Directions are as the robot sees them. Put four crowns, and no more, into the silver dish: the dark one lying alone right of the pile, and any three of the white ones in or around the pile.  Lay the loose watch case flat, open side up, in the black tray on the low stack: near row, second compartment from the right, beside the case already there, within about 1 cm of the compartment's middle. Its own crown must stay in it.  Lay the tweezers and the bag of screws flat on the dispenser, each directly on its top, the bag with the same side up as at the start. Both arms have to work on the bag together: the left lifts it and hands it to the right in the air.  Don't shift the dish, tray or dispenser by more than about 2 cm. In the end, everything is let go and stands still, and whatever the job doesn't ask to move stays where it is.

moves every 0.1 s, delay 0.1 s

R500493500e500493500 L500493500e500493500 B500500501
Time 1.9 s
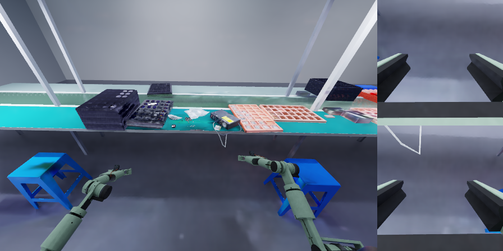C535 R605682416501564576600498501077e611643274 L386696396499565576600499502077e385645254 E500534

R502484503e501486502 L500485500e501486501
R502480503e501481502 L500481500e501482501
R501480501e501482501 L500482500e501482500
R501480501e501482501 L500482500e501482500
R502481501e501481501 L500481500e501482500
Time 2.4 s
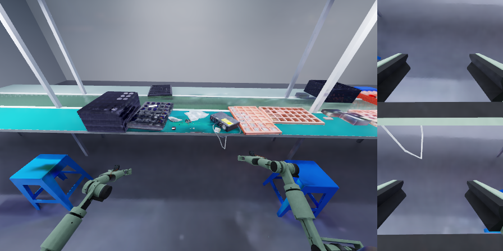C535 R608683415500564577600499501077e614644273 L389697393499565576600499503077e388646252 E500534

R501481502e501481501 L501481500e500482500
R501481502e501481501 L501481500e500482500
R502480501e501482501 L500482500e501482500
R502480501e501482501 L500481500e501482500
R501481502e500481501 L500481500e501482500
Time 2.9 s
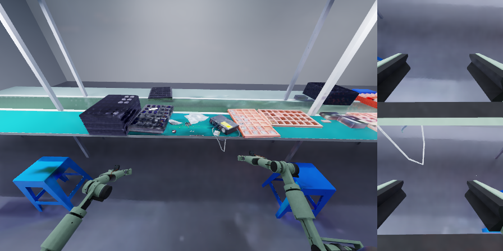C534 R606679419500564577600499501077e612640278 L388693399499565576600499502077e386642257 E500534

R501481502e500481501 L500481500e501482500
R501480501e501481501 L500482500e500482500
R501480501e501482501 L500482500e500482500
R501480501e501481501 L500481500e501482500
R502481502e501481501 L500481500e501482500
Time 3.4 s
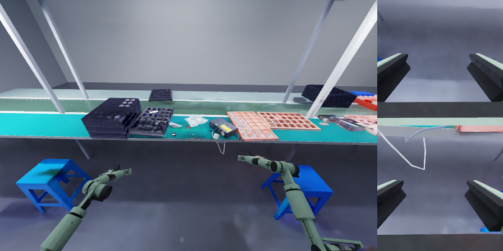C534 R605677415500564577600499501077e612639274 L387692394499565576600499502077e386641253 E500534

R502481502e501481501 L500481500e501482500
R501481501e501482501 L500482500e501483500
R501488501e500489501 L500489500e500490500
R501495502e500496501 L500496500e500496500
R502498502e501499501 Le501499500
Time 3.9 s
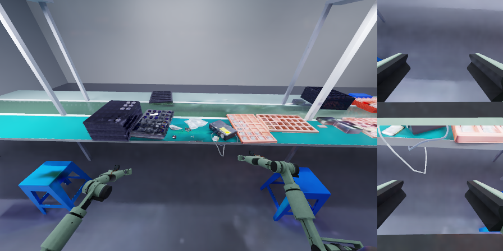C534 R607681416501564577600499501077e612643274 L388696396499565576600499502077e386645255 E500534

R502498501e501499501 Le501499500
R501498501e501499501 Le501499500
R501498501
R501499501
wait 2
R495497495499499500500 L505496496499503501500
R490495490498497499500 L510494493498507503500
R481492482496495498500 L520489487496513505500
R473491475494494498500 L527485481494518507500
R463487466492491498500 L535480475492523509500e460489512
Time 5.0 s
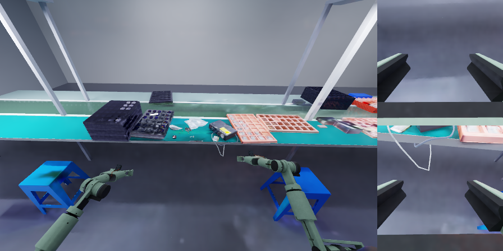C534 R601679411498567574600497506077e612643273 L395692392506569572599504487077e380643256 E500534

R456484459490489498500 L541478472491526510500e460486521
R452483456490489497500 L542477471491528510500
R451482455490489497500 L542475471491528510500
R451482455490488497500 L542476471491528511500
R452481455490488497500 L542475472492528511500
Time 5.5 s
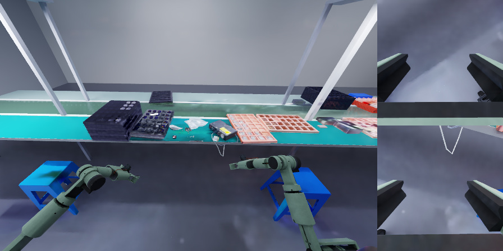C534 R578671387489580559596494526077e606643273 L417682376524583551578515440077e364637269 E500534

R451481455490488497500 L542474472492528510500
R451481455490488497500 L543474472491528510500
R451481456490488497500 L543474472491528511500
R451481456490488497500 L543474473492528511500
R455482459491489498500 L542475474492527510500
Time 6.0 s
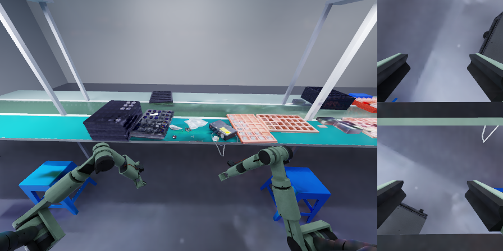C534 R553662362483591539588496548077e594641282 L439669361525594522534513407077e369628297 E500534

R459483463491490498500e477488523 L540475475492526509500
R468487472493493498500e485489521 L533479480494521507500
R476489480496494498500 L526484484495516506500
R483493485497496499500 L517490489496511504500
R487494489497497500500 L513491493498508503500
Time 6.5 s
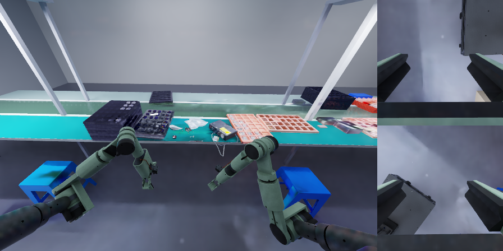C534 R536655346482595525579499561077e584637291 L456660350517599501494502400077e386618316 E500534

R494497494e501496508 L507495496499504502500
R498498498e505498506 L503498499
R501500501
R500500501
hold
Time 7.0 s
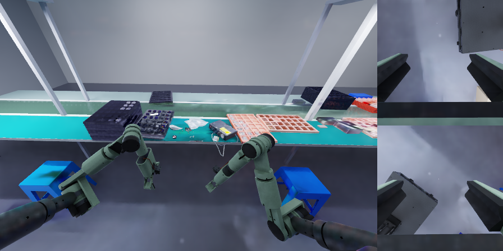C534 R533654343481596522578501562077e582635293 L458658348514599499489500401077e390616319 E500534

B505500501
B510499502
B515499502
B518498502
B520498502
B520498502
B520498502
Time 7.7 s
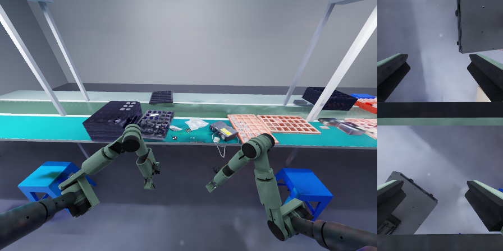C535 R533658344481596522577501563077e583638294 L458661348514599499490500400077e391619318 E500534

B520498502
B520497502
B520497502
B520497502
B520498502
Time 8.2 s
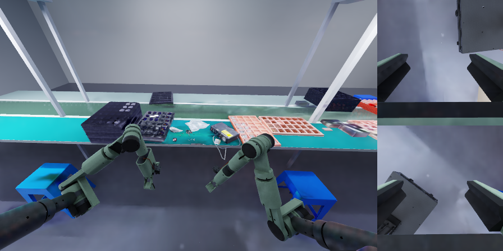C534 R535661344481596522578501563077e584641294 L460664348514599499490500401077e392622319 E500534

B520498502
B519498503
B519497503
B519497503
B520497502
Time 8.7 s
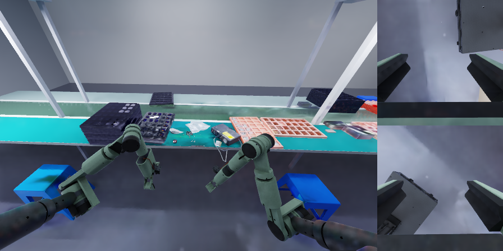C534 R528658343481596522577501563077e577639293 L453662347514599499490500400077e385620317 E500534

B520498502
B520498502
B520498502
B520497502
B520497502
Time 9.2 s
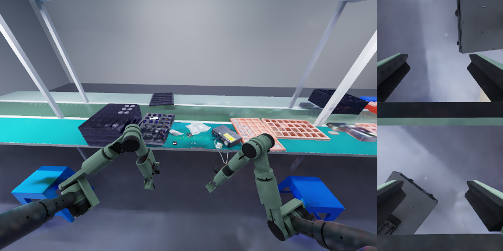C534 R533651345482596522578501562077e581632295 L458655351514599499488500401077e390613322 E500534

B520497502
B520498502
B520498502
B520498503
B520497503
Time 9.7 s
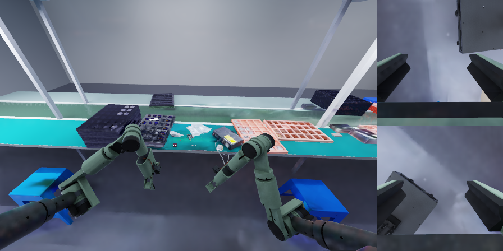C534 R534654347481596522577501564077e583635297 L458658351514599499491500400077e391616320 E500534

B520497502
B519497502
B519497502
B519498502
B520498502
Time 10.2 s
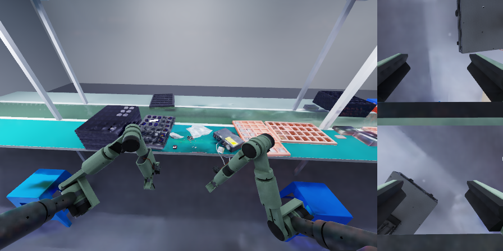C534 R533656343481596522578501563077e582637292 L457660348514599499489500401077e390618318 E500534

B520498503
B520498503
B520497502
B520497502
B520497502
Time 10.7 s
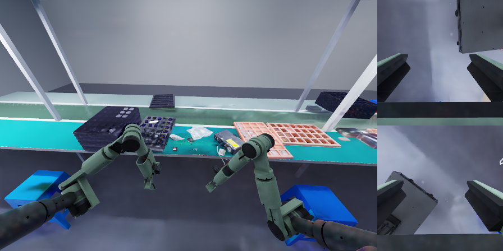C534 R532653339481596522578501563077e581634289 L457657344514599499490500401077e389615314 E500534

B520497502
B520498502
B520498502
B520498502
B519497503
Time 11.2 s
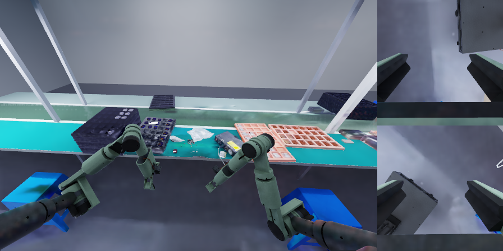C535 R533656347481596522578501563077e583636297 L458659352514599499489500401077e391617323 E500534

B519497503
B519497502
B520498502
B520498502
B520498502
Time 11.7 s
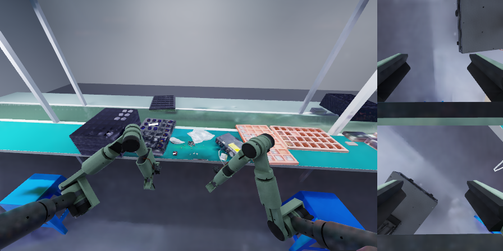C534 R538652343481596522577501563077e587633293 L462655347514599499490500400077e395613317 E500534

B520497503
B520497503
B520497502
B520498502
B520498502
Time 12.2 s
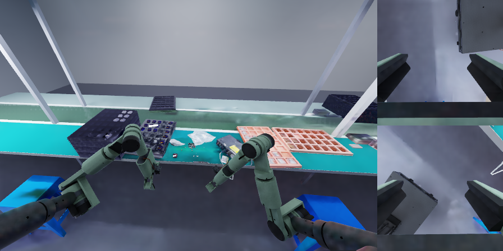C535 R534653349481596522578501563077e583634298 L459657353514599499490500401077e391615323 E500534

B520498502
B519497503
B519497502
B519497502
B520498502
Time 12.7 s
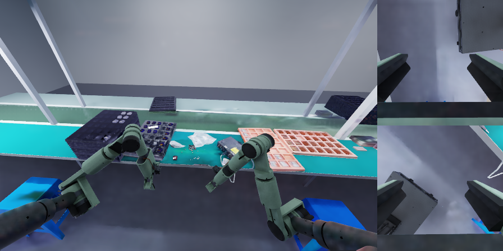C535 R533658344481596522578501563077e582639294 L457661349514599499489500401077e390619320 E500534

B520498502
B520498502
B520497502
B520497503
B520497503
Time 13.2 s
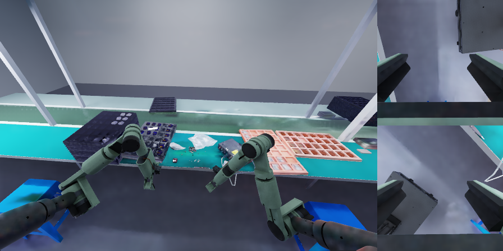C535 R535655343481596522578501563077e584636293 L460658347514599499490500401077e392617317 E500534

B520498502
B520498502
B520498502
B519497502
B519497502
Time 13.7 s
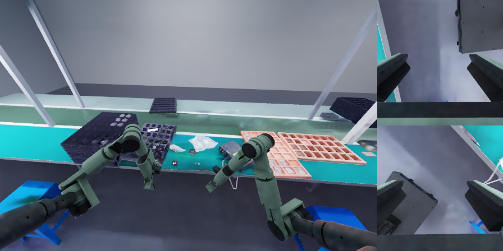C534 R535657343481596522578501563077e584638293 L459660347514599499490500401077e392618317 E500534

B519497502
B520498502
B520498502
B520498503
B520498503
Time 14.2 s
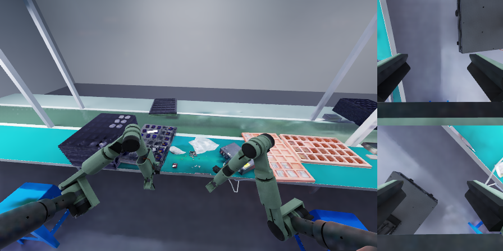C535 R534653344481596522578501562077e583634293 L459657349514599499489500401077e391615320 E500534

B520497502
B520497502
B520497502
B520497502
B519498503
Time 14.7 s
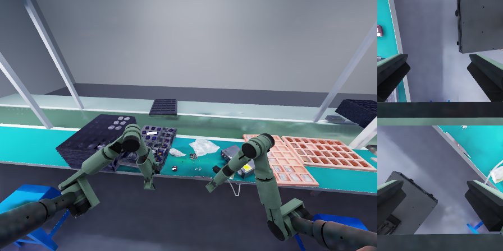C534 R531657343481596522578501562077e580638292 L456661348514599499489500401077e388619319 E500534

B519498502
B519498502
B520498502
B520497503
B520497503
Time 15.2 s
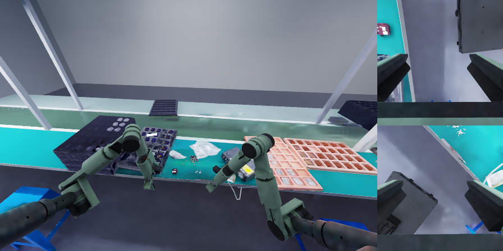C534 R532655345481596522578501562077e581636294 L457659350514599499489500401077e389617320 E500534

B520497502
B520497502
B520498502
B520498502
B520498502
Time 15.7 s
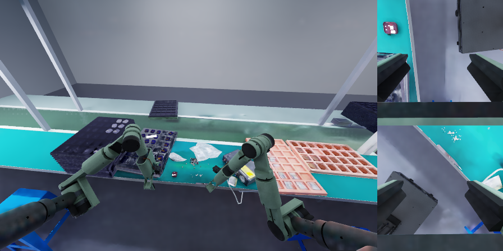C533 R534654345481596522577501564077e584635295 L459657349514599499491500400077e392615319 E500534

B519498502
B519498502
B519498503
B520497503
B520497502
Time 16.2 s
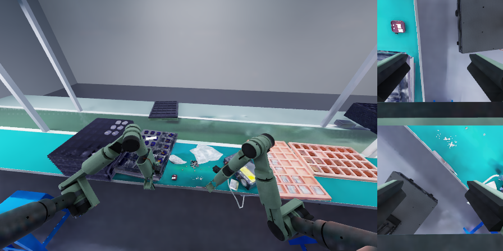C534 R537654342481596522577501563077e586635292 L461657346514599499490500400077e394615316 E500534

B520497502
B520497502
B520498502
B520498502
B520498503
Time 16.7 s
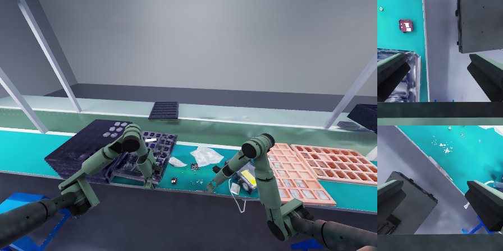C534 R535655344481596522578501562077e584636294 L460659349514599499489500401077e392617320 E500534

B520498503
B520498502
B519498502
B519498502
B519498502
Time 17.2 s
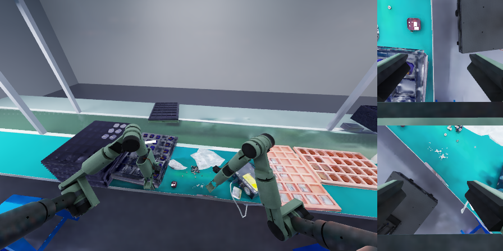C534 R531658343481596522578501562077e580639293 L456661348514599499489500401077e388619319 E500534

B520498502
B520498502
B520498503
B520498503
B520498502
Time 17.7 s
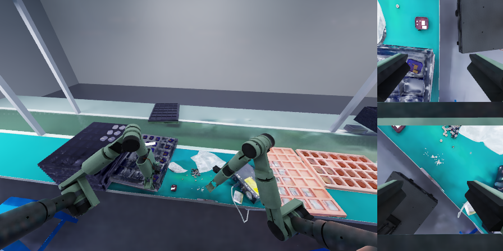C534 R535656345481596522578501563077e584637295 L460660350514599499489500401077e392618320 E500534

B520498502
B520498502
B520498502
B520498503
B520498502
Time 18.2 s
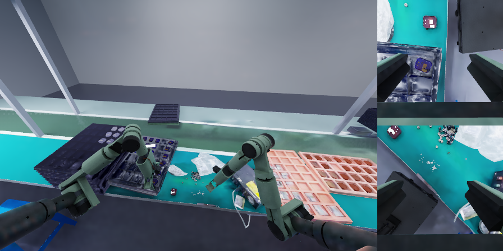C535 R531656342482596522578501562077e580637292 L456660348514599499488500401077e388618319 E500534

B519498502
B519498502
B519498502
B520498503
B520498502
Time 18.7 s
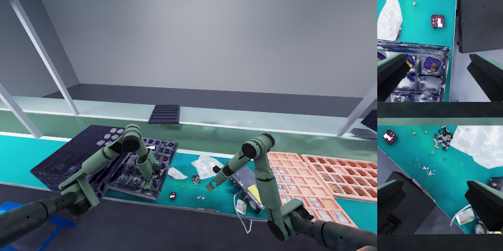C535 R533656343481596522578501563077e582637293 L458660348514599499490500401077e390618318 E500534

B520498502
B520498502
B520498502
B515499502
B510499501
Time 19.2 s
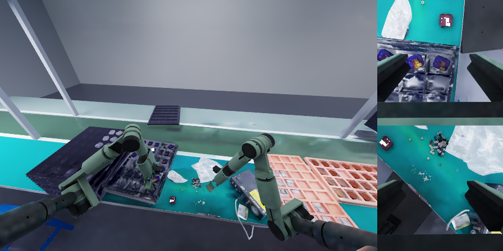C535 R531659345481596522578501563077e580640294 L455663349514599499489500401077e388621319 E500534

B505500501
hold
hold
hold
L505501498
L509503496500501501500
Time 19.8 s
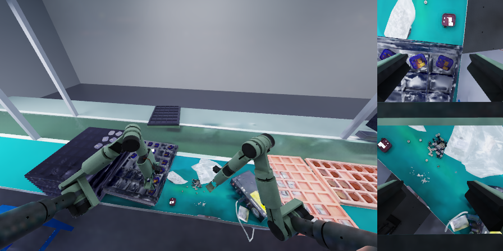C534 R533657346481596522578501563077e582638296 L458661350514599499489500401077e392619321 E500534

L521508490501502504489
L530511486501503506489
L538518482501504506482
L542524481501503507491
L531534486501502506493
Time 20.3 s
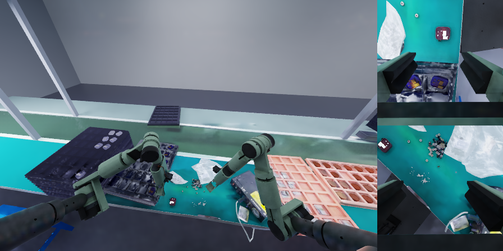C534 R533657346481596522578501563077e582638296 L472668344505600499485500401059e404619320 E500534

L519541491501502503500
L507538495e497504495
L501532498e492502499
L499521501
L500512500
